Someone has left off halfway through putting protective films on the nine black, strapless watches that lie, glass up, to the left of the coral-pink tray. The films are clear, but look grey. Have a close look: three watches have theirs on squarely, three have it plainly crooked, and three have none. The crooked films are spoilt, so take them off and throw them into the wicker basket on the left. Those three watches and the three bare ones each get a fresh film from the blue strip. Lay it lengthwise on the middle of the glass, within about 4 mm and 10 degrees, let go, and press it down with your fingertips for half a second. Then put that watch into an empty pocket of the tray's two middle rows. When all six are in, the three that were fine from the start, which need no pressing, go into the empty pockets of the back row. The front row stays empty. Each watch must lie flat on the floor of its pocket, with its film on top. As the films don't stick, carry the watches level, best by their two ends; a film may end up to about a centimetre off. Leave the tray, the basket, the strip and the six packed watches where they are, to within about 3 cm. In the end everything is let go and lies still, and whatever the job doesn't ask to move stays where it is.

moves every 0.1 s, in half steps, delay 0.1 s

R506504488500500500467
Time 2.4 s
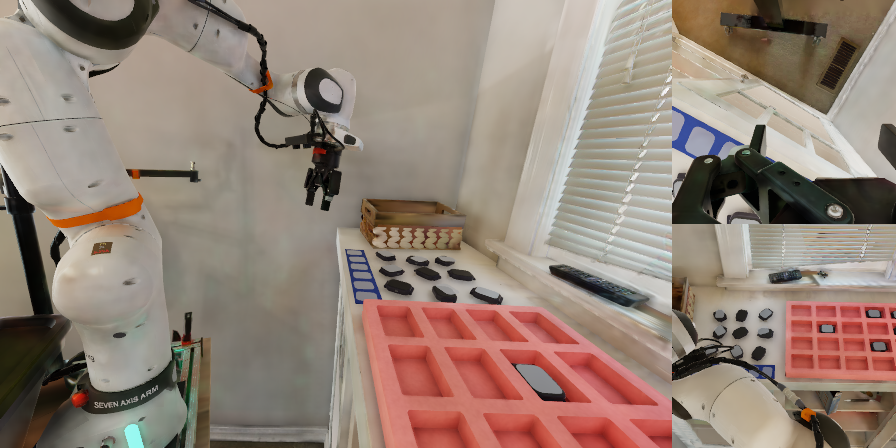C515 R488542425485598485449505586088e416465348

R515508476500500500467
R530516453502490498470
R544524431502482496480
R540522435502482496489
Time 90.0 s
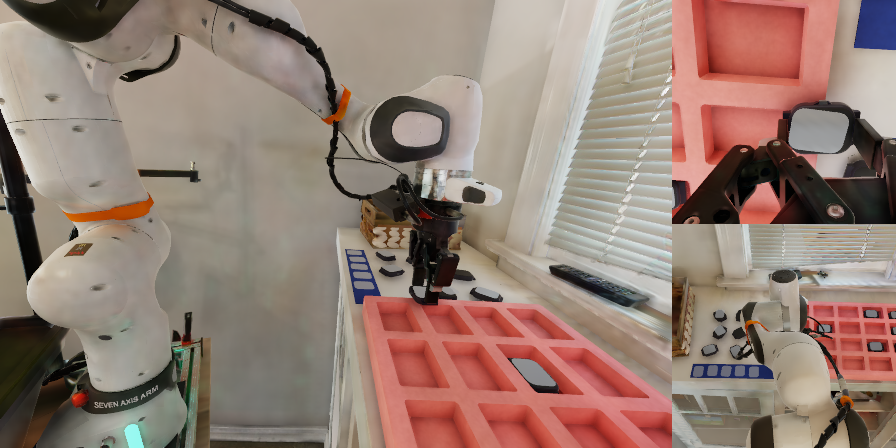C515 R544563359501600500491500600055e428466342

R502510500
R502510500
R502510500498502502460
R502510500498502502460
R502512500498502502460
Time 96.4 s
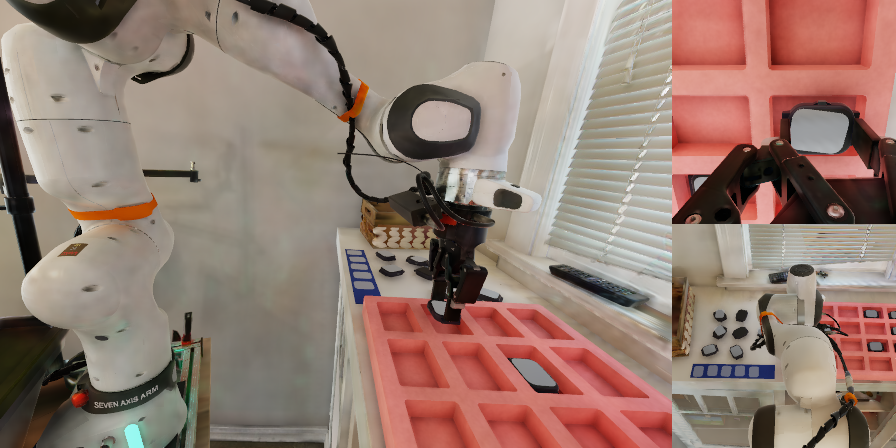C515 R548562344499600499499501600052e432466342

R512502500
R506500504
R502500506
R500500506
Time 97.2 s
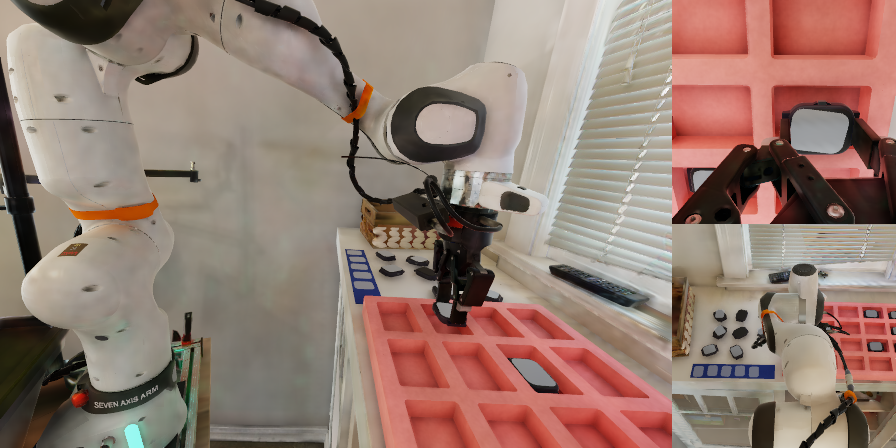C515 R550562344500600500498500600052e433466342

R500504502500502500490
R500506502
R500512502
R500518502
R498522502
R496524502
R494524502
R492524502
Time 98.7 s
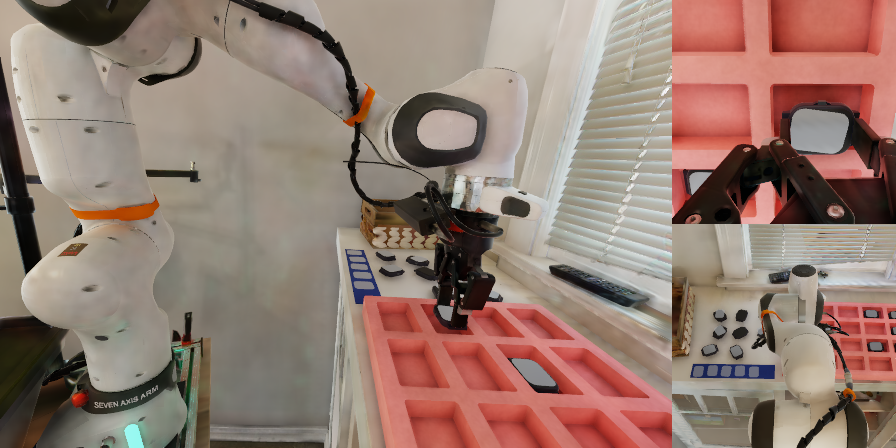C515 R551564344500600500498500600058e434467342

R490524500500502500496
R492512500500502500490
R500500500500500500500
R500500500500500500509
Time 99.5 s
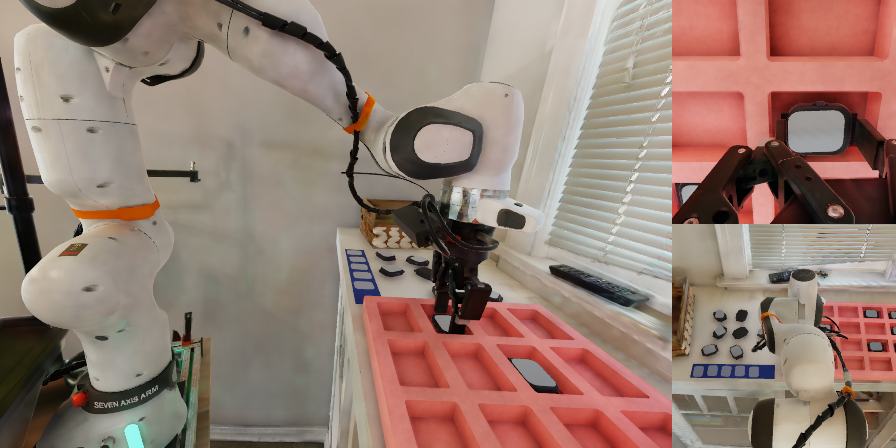C515 R550568344500600500499500600058e435467343

R502492500500500500496
R502492500
R502492500
R500494500
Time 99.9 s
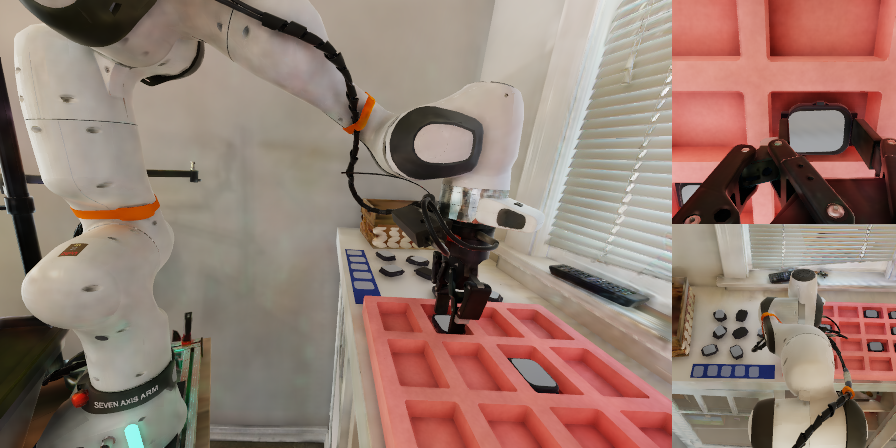C515 R550568344500600500499500600054e435467343

R500494500
R498496500
R500500500
R500500500
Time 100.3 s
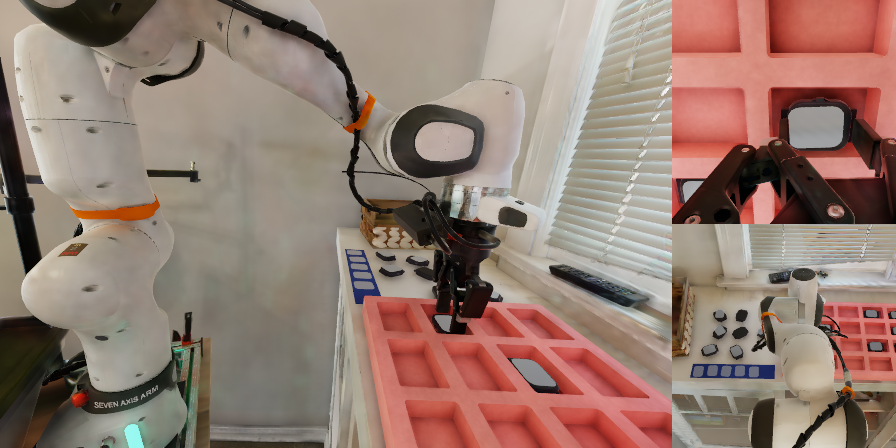C515 R551567344500600500499500600054e435467343

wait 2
R498494500
R498486500
R498472500
R496462500
R483452515500488500500
R471448529500476500500
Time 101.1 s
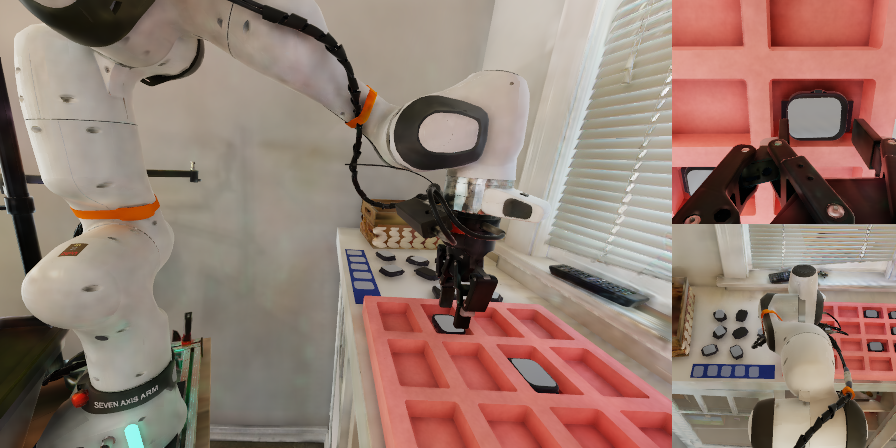C515 R552563344501600500498500600054e434467342

R454458549500462502500
R444470562500452502500
R438484568498446502500
R432496568498444500500
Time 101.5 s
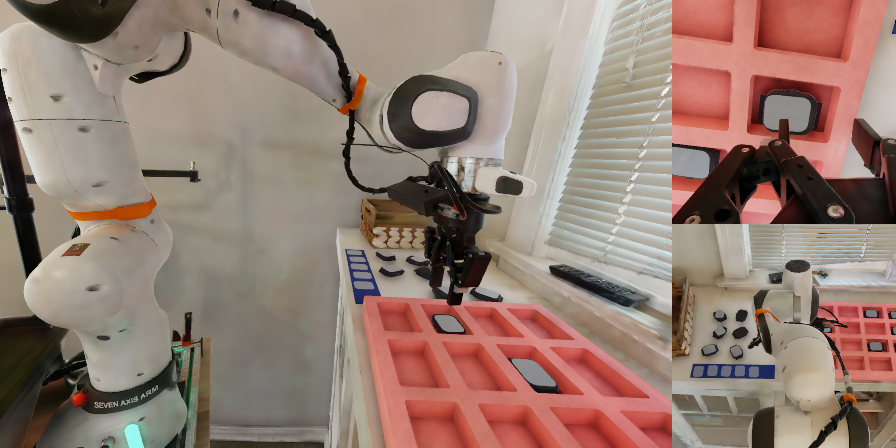C515 R549557351500600501481499598054e430466342

R428502564498442500500
R426502562498442500500
R428502560498442500500
R428502558496442498500
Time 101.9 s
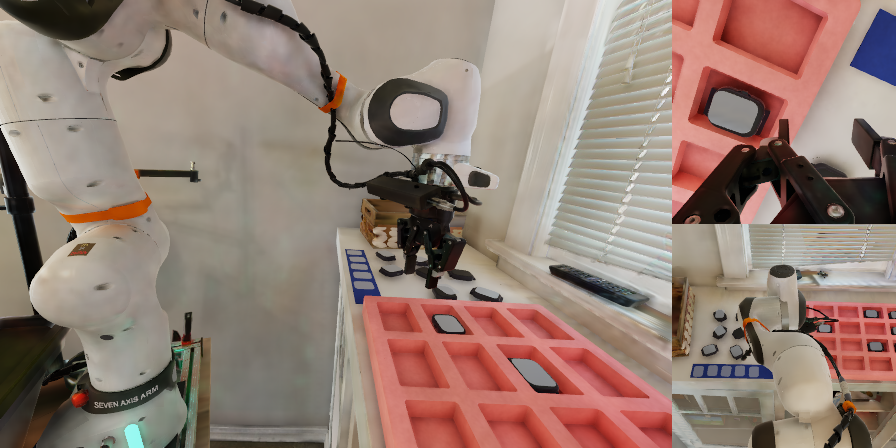C515 R540557364499600502451498587054e424465341

R430502558496442498500
R430500558496442498500
R432502556496442498500
R432504556496440498500
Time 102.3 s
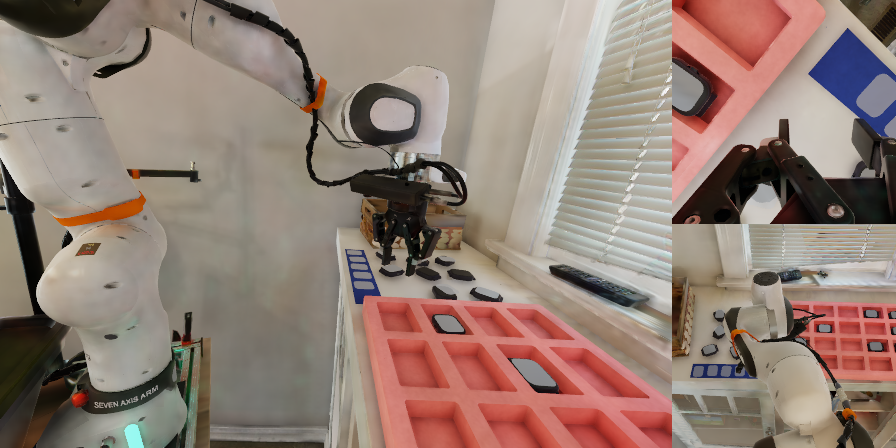C515 R533557375499600501428498570054e420465340

R434512554496440498500
R436522552498442498500
R447538536498444498500
R461548523498450496500
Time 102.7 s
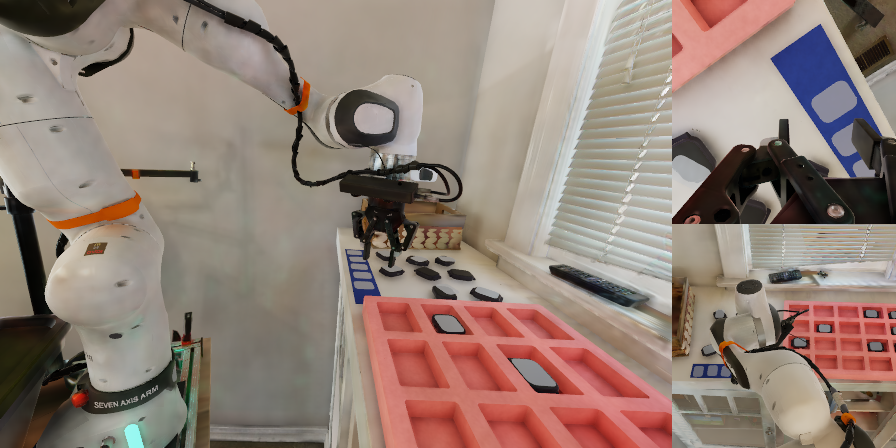C515 R524559384498600500411498546054e417465339

R476550513500458494500
R484546503500462494500
R490540500500464494500
R494534498500466496500
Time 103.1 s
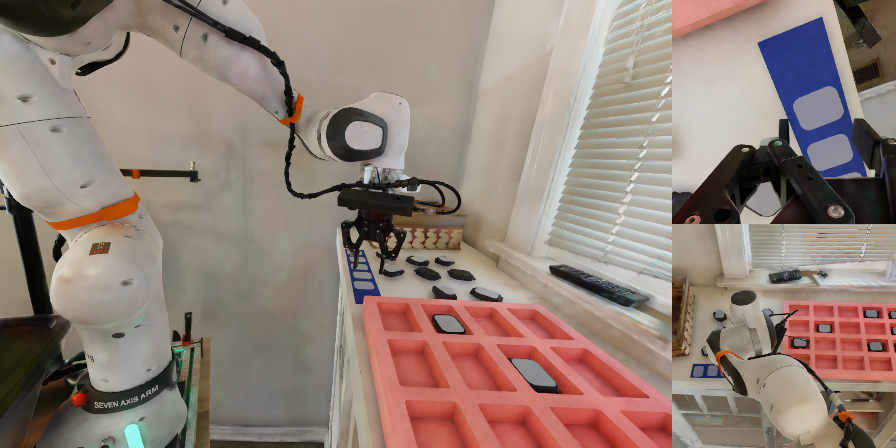C515 R522566386498600500404498528054e417465339

R498528496500470496500
R500526496500468496500
R502528496498462496500
R502526498498462496500
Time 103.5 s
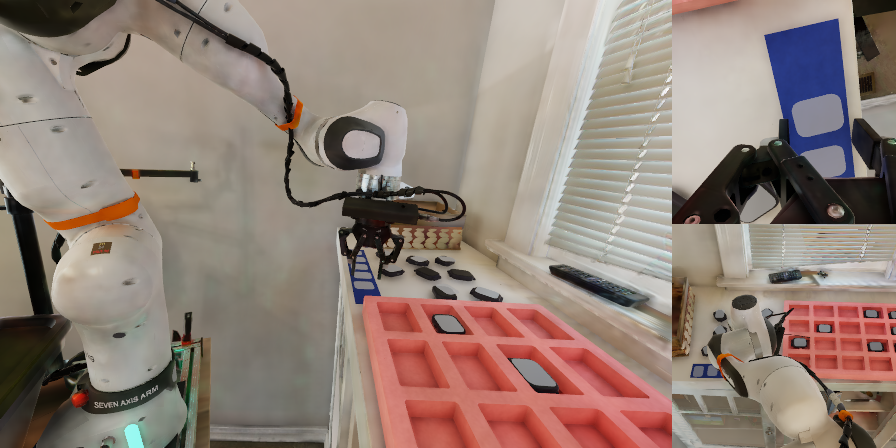C515 R521569386498600500401498512054e417465339

R502524498498466494500
R502522496498470494500
R502516494498480494500
R502512494498486496500
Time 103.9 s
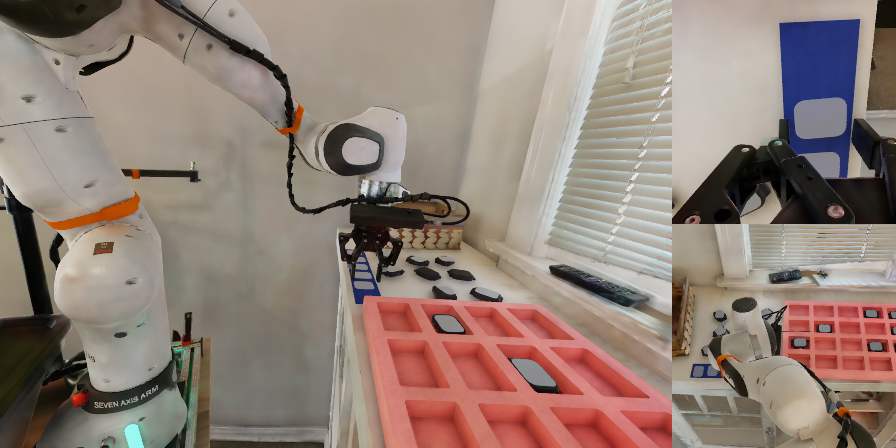C515 R521571386498600501400498499054e418465339

R502508494498492496500
R502508494498494496500
R502508494498496494500
R502508494498496494500
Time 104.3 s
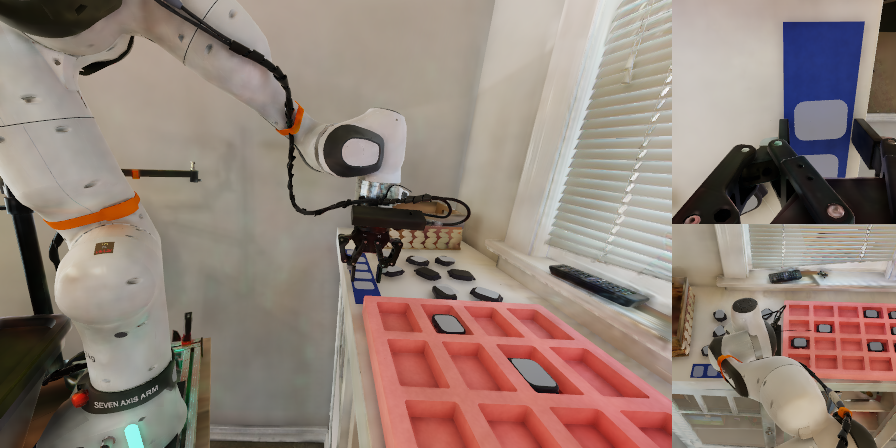C515 R521571386498600501400498497054e418465338

R502506494498496496500
R500504496
hold
hold
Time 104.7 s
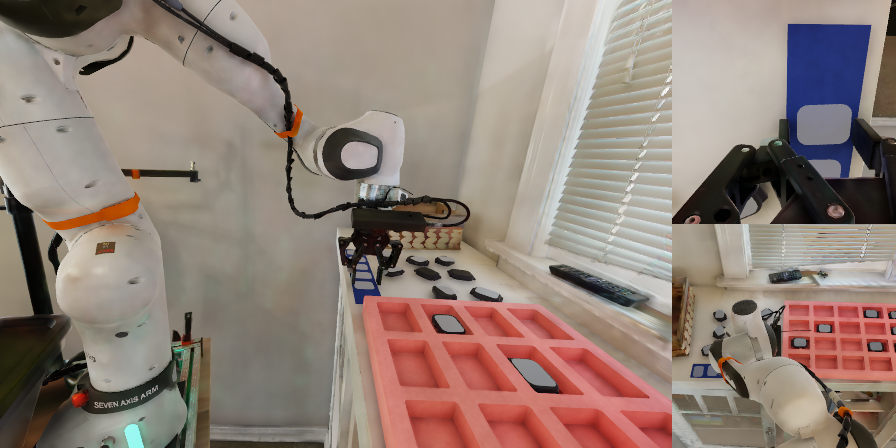C515 R521573386499600500400499495054e418465338

hold
R498496498
R498496498
R498496500
R496498500
hold
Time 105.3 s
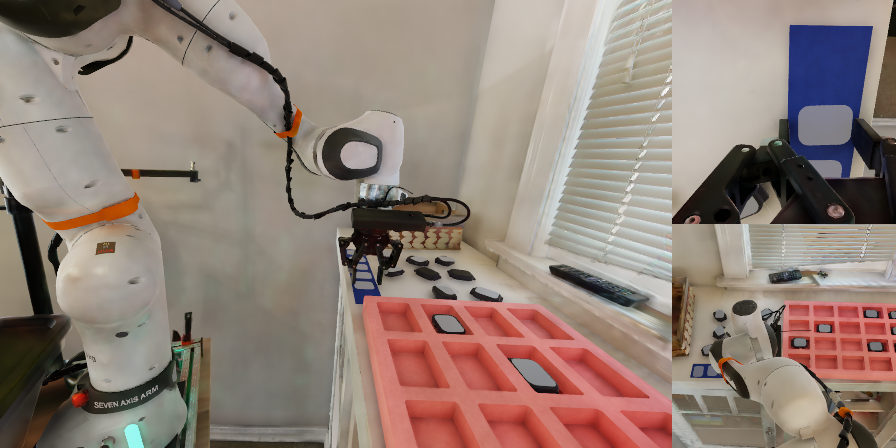C515 R522572385500600500400500495054e418465338

hold
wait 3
R498500500500498500500
R496502498500496500500
R496502498
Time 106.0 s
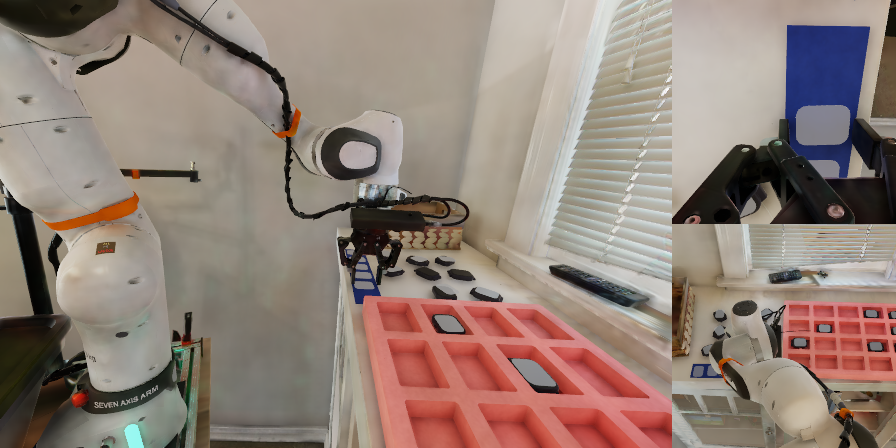C515 R521572385500600500400500494054e418466338

hold
hold
hold
hold
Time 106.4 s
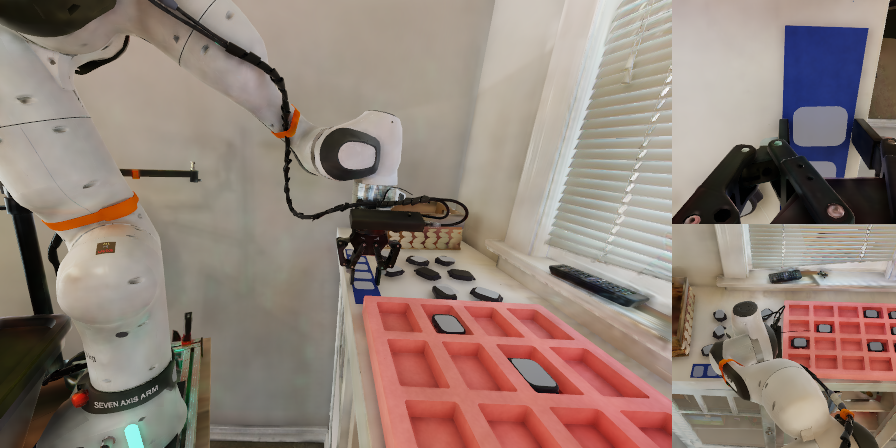C515 R520573385500600500400500493054e417466338

hold
R502502500
R502504500
R502508500
R502512500
R504512500
R504514500
R504510500
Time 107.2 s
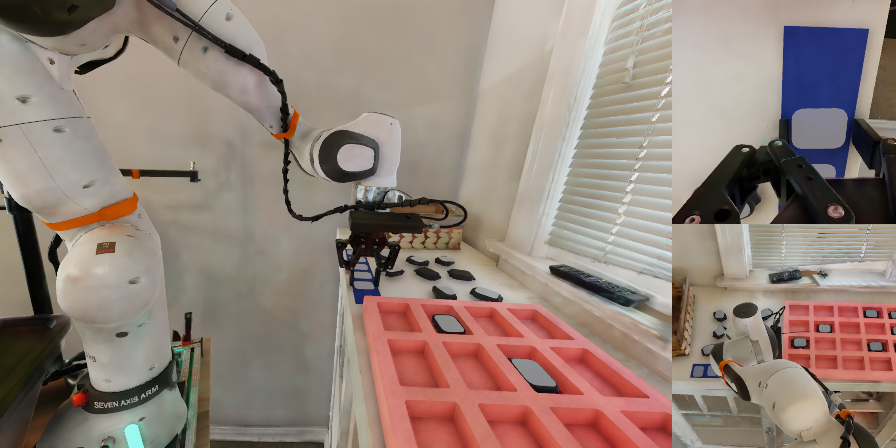C515 R520574385500600500400500493054e417466337

R504508500
R506508500498498500460
R506508500498498500460
R504508500498500500460
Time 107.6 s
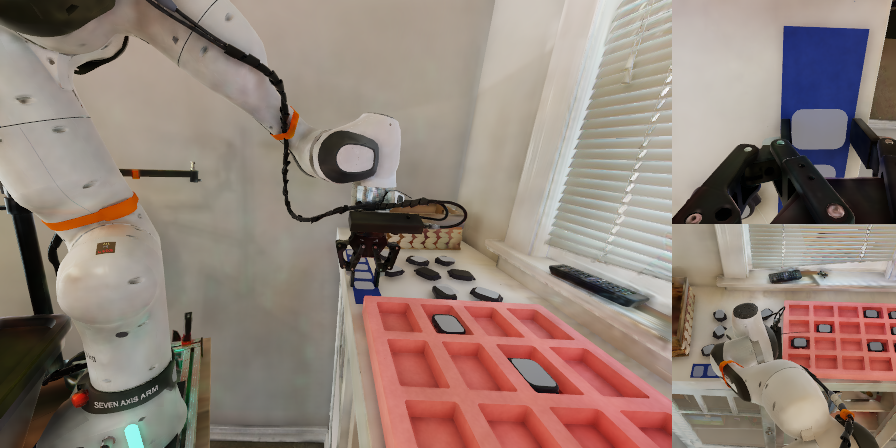C515 R520573385500600500400500492046e417466337

R506512500498500500460
R506512500498500500460
R506512500498500500460
R506512500
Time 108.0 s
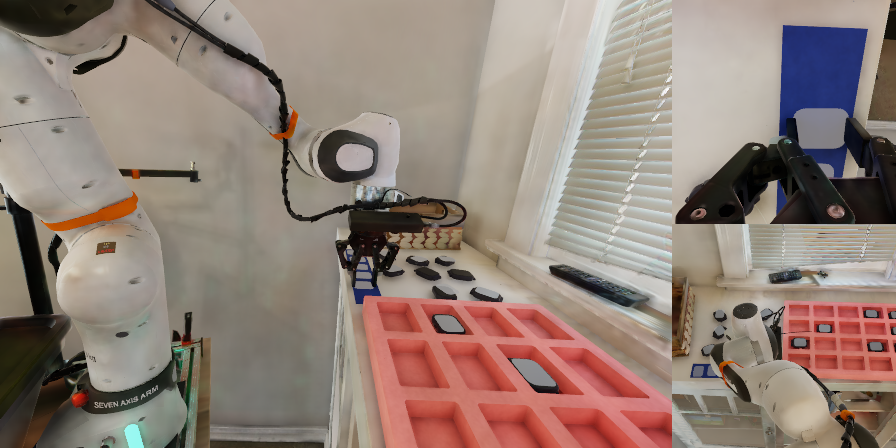C515 R520573385500600500400500492042e417466337

R506512500
R506512500
R506512500
R506496500
R506480500
R508454500500512502490
R512430502500522502490
R534426513500534502490
R555432522500540502490
R553452524498536504490
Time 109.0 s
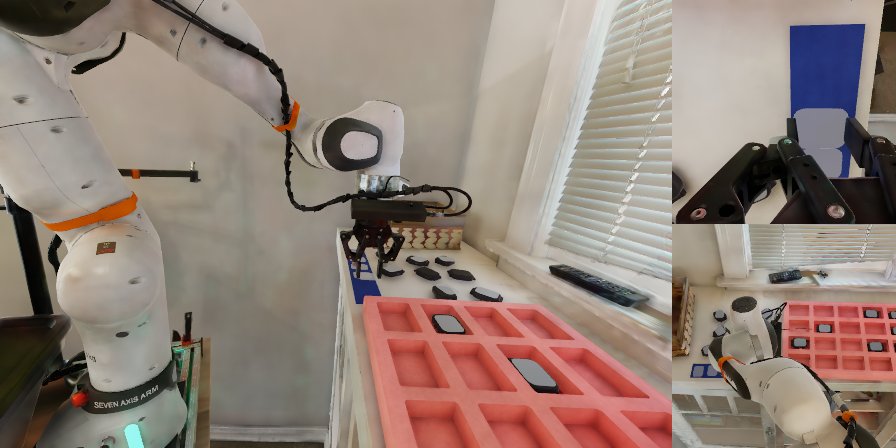C515 R524565386503600501400503503042e418466338

R567474530498536506490
R577490536498540508490
R573498536498536510490
R579500543500538510490
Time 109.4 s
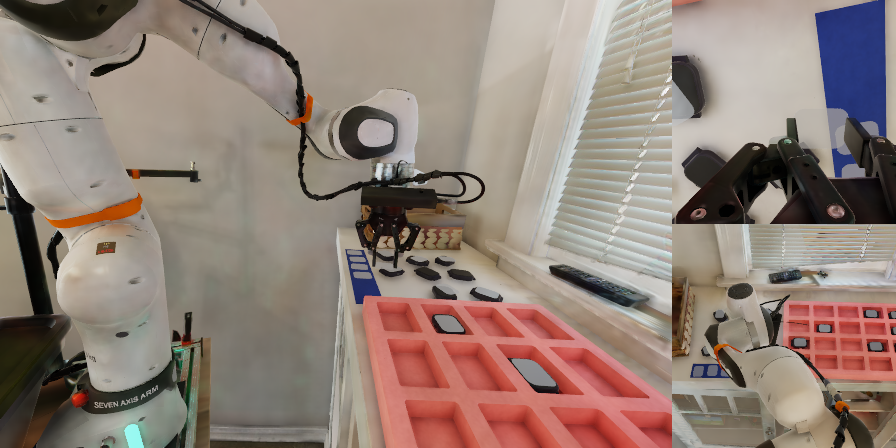C515 R533562388504600500401504517042e423466341

R584498549502540510490
R575496546502538510490
R578496549502538510490
R580496551502540510490
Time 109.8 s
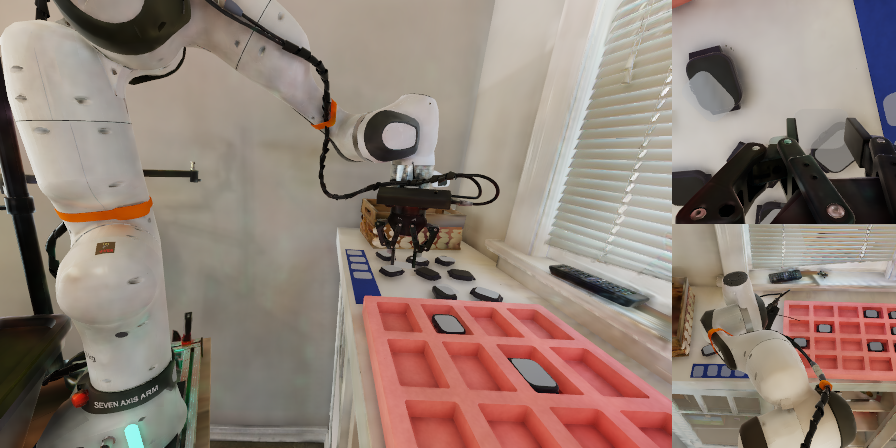C515 R546562393504600499406504535042e434467349

R573496546502536510490
R569502546502538510490
R559506542504538508490
R551508540504536508490
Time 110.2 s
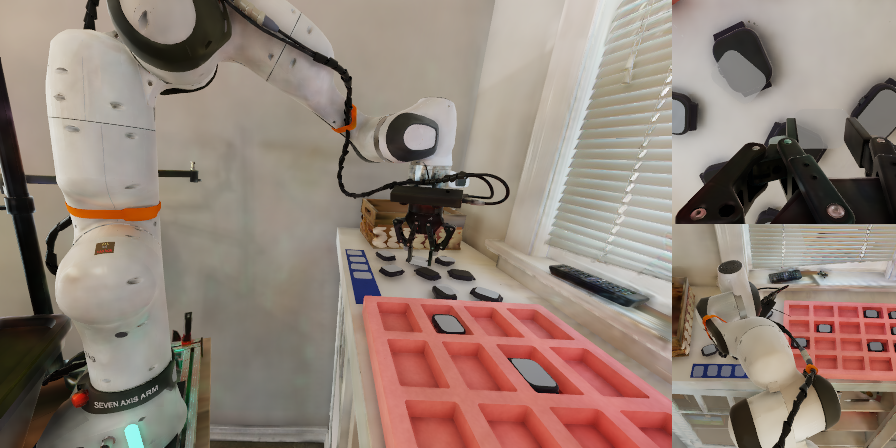C515 R556562397504600498413504550042e443470354

R535506533504528510490
R525510529504528510490
R517512527504530510490
R513514524504530508490
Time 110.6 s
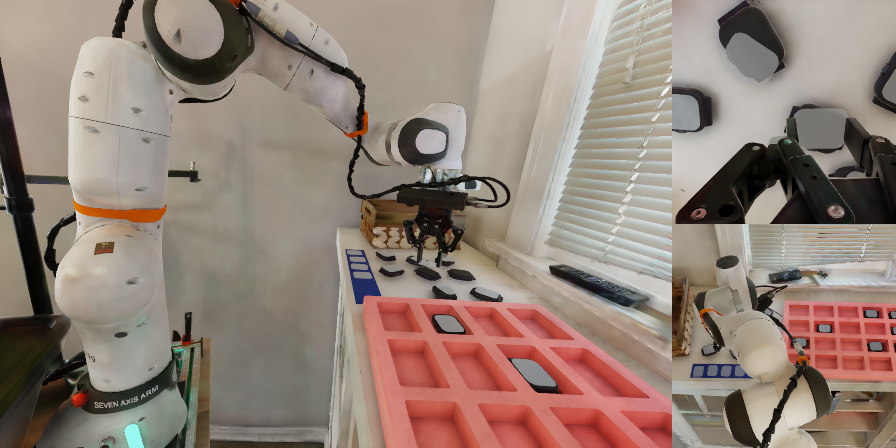C515 R561564399504600498420504560042e448472357

R509514522504528508490
R505516522506532508490
R501518520506538508490
R501514520506536508490
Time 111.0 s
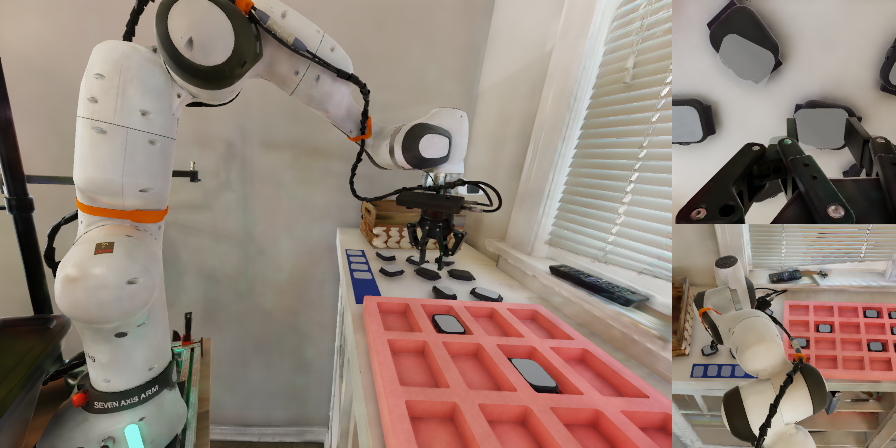C515 R562566400503600497429504570042e450473359

R501514518506532506490
R501512518506528506490
R501508518506520506490
R501506518506514504490
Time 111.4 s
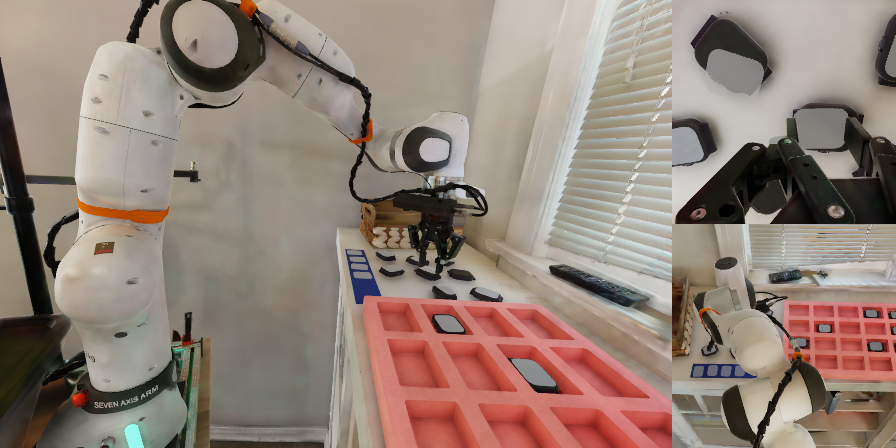C515 R562568400502600497438503578042e451473359

R503504518506510504490
R503504518506508504490
R501504516506508504490
R504502514504506504490
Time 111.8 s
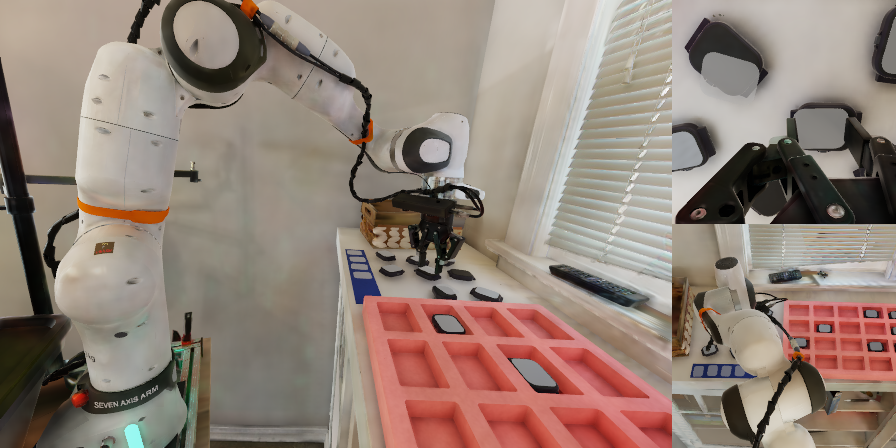C515 R562568401501600499440502580042e451474359

R502502508
R500500506
hold
R494498500
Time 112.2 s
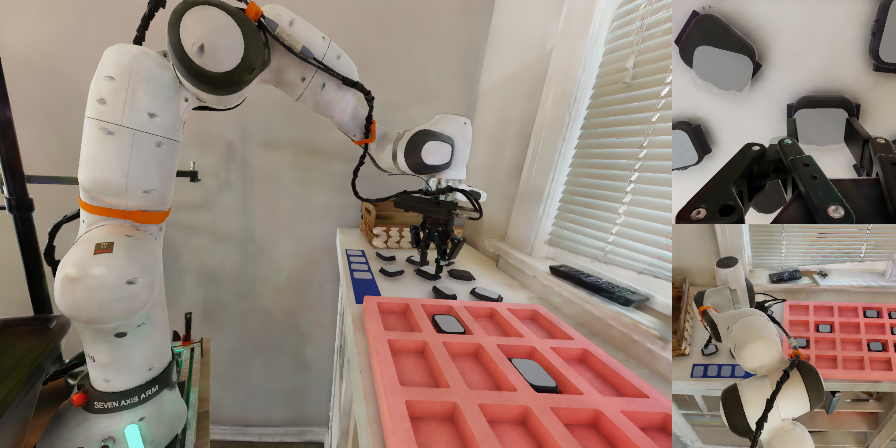C515 R563569402501600500442501581042e453474360

R494498500
R496498498
hold
hold
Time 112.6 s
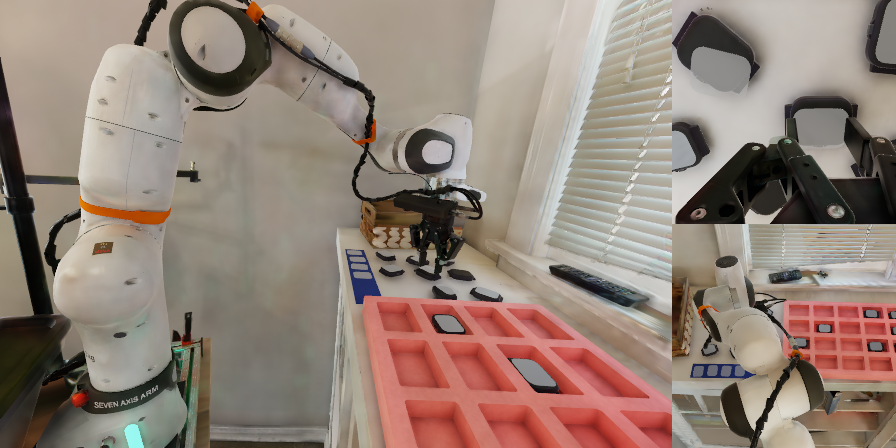C515 R563568402500600500442500581042e453474360

hold
R496500500
R494502502
R494504502
R494506502
R494508500
R494510498
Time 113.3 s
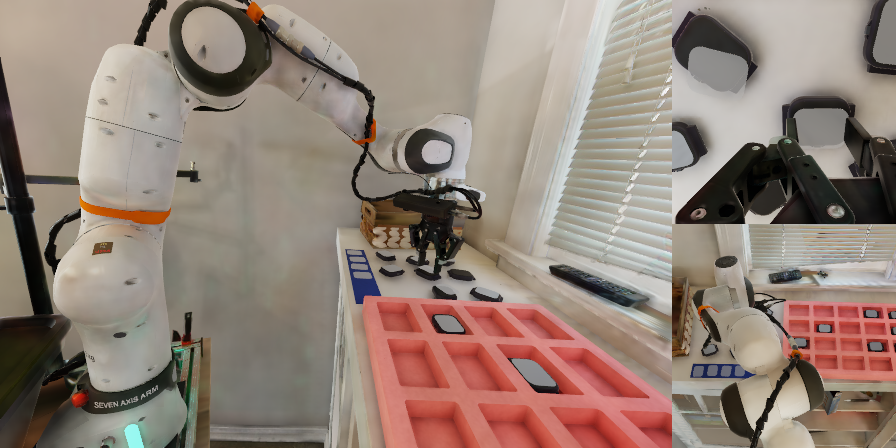C515 R562569403500600500441500581042e453474360

R496510498
R496512498
R496510498
R496510498
R496508498
R496508498
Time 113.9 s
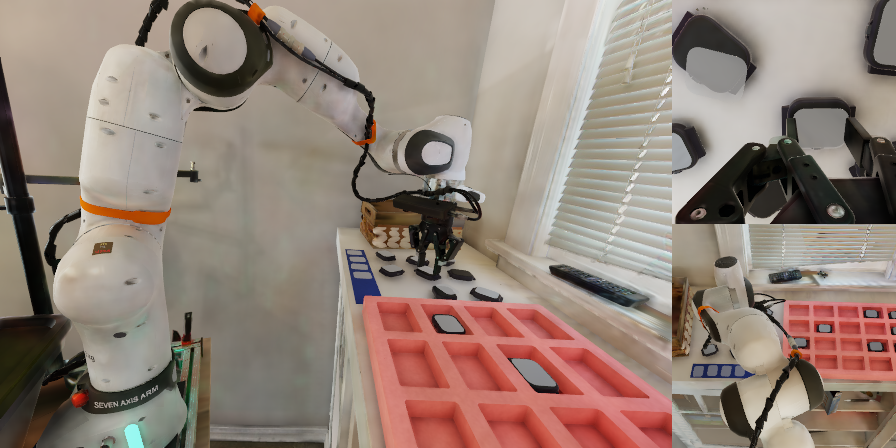C515 R562569403499600499441500581042e453474360

R496506498
R498504498
hold
hold
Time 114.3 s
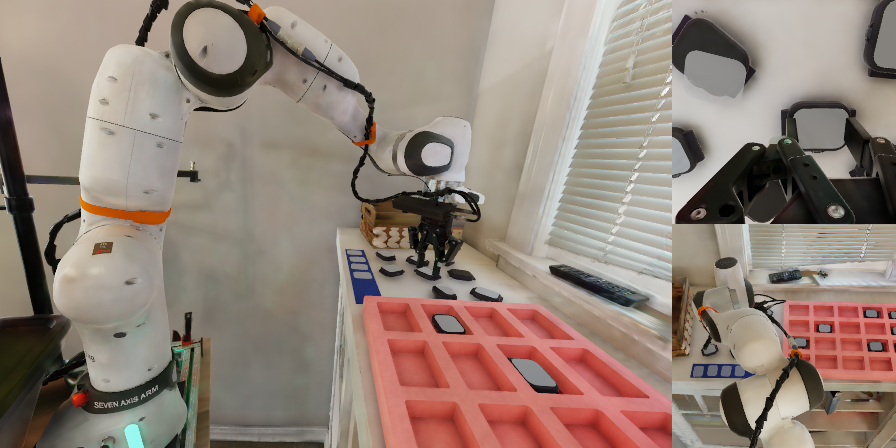C515 R562570403499600499441500581042e453474360

R500502500500500498517
R500502500500500498517
R500502500500500500517
R500500500500500500511
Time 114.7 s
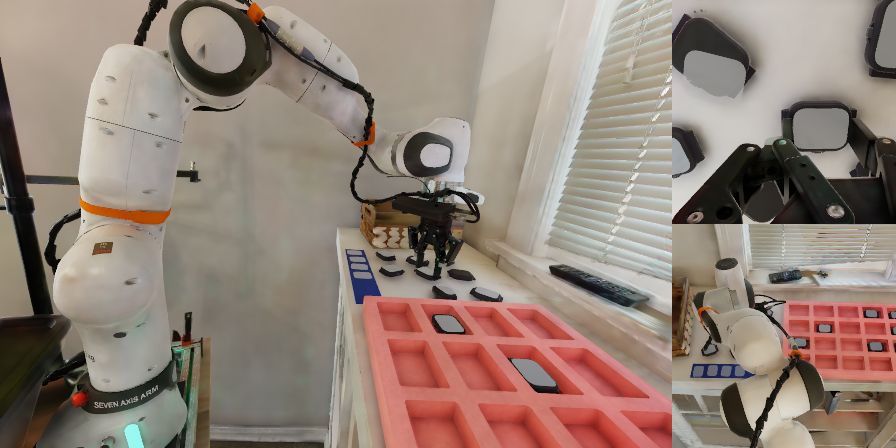C515 R562570402500600500442500581052e453474360

R500494500
R502492500
R500492500
R500494500
R500494500
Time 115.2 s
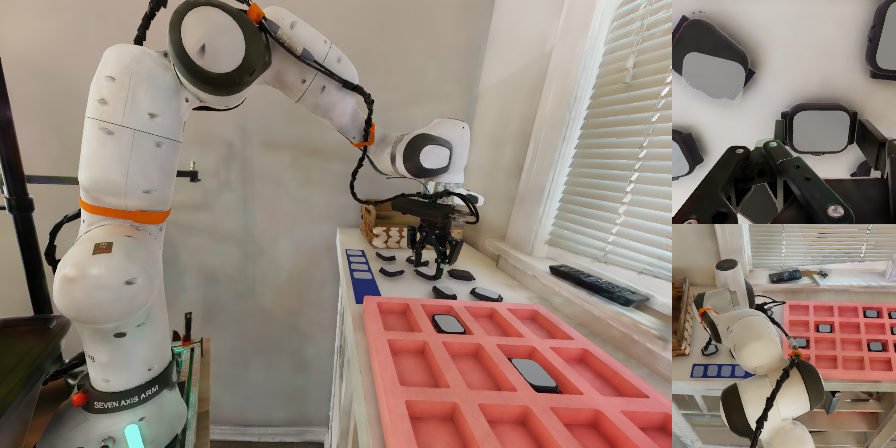C515 R562571402500600500442500581059e453474360

hold
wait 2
R500494500
R500486500
R500480500
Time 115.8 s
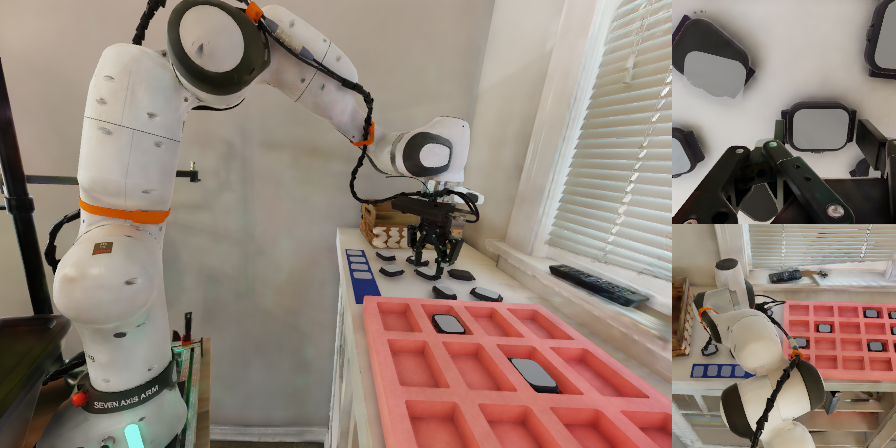C515 R562570402500600500442500581059e452474360

R500476500
R498480498
R498484498
R498490498498500502460
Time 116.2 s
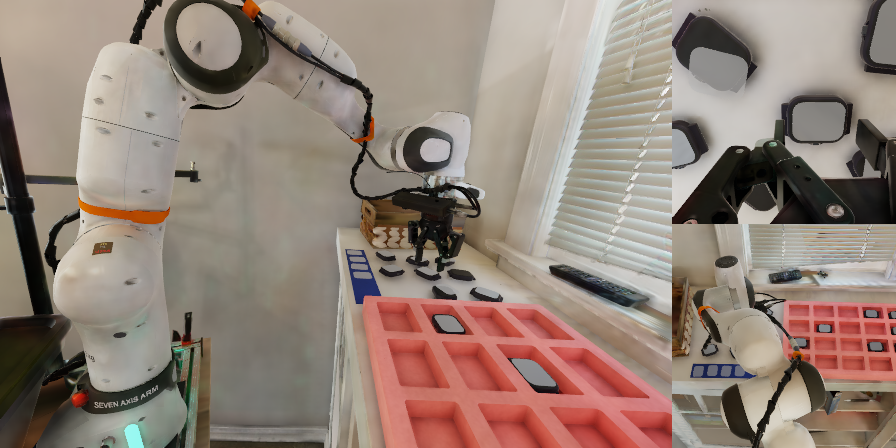C515 R562567403501600501442500581059e452474359

R500494498498500502460
R500500498498500504460
R498502498498500504460
R500508498498500504463
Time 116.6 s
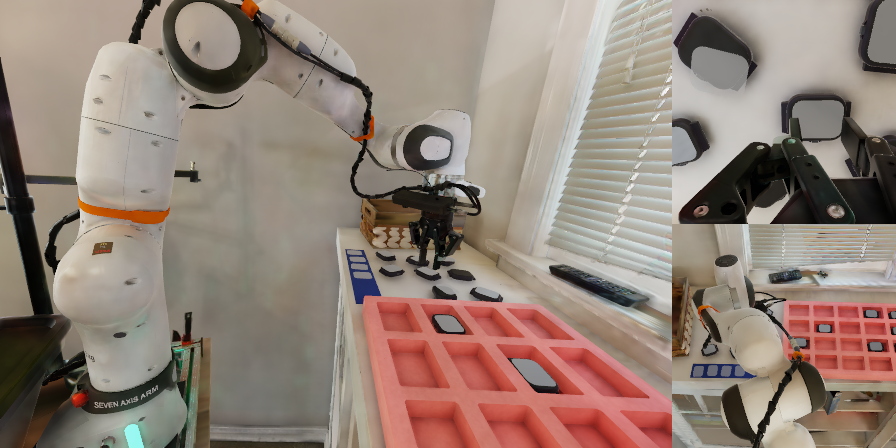C515 R562566403501600501442500581028e451474359

R500512498498500502472
R500518498498500502481
R500524498498500502490
R500528498
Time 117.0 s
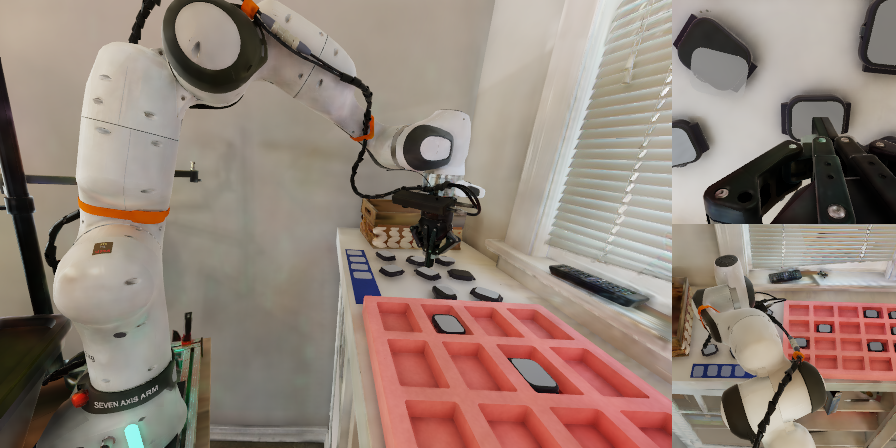C515 R562567403501600500442500581000e452474359

R502530498
R504526500
R506524500
R508518502
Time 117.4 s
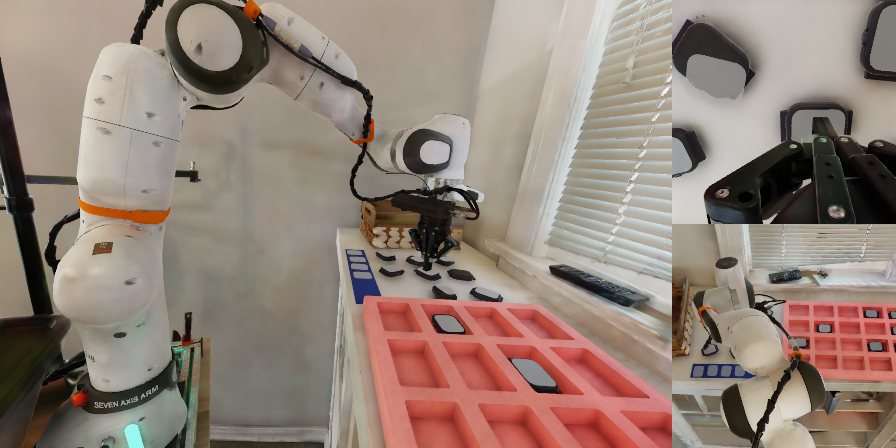C515 R561569402499600500442500581000e452474360

R508516502
R508516502
R508516502
R508516502
R508514502
R508514502
R508514502
R508514502
R508514502
R508514502
R508514502
R508514502
R508514502
R506496500
R504480500
R504480500
R502480500
R502482500500500500540
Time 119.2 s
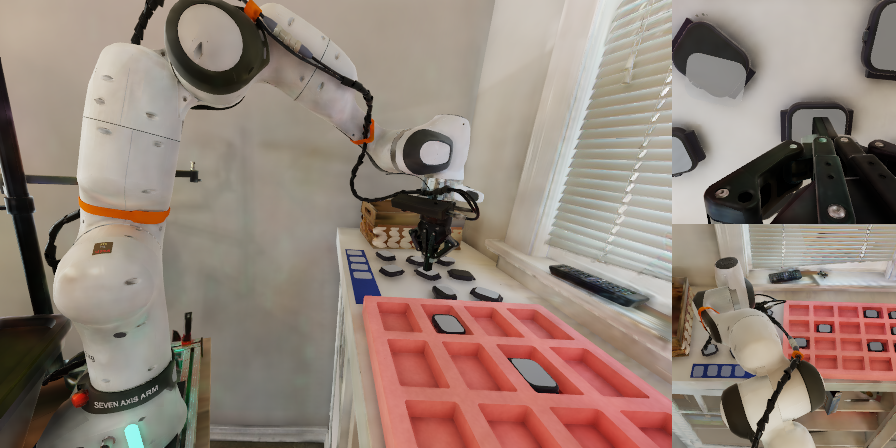C515 R562569402500600500442500581000e452474360

R502484498498500500540
R502488498498500500540
R502490498498500500540
R500494498498498500540
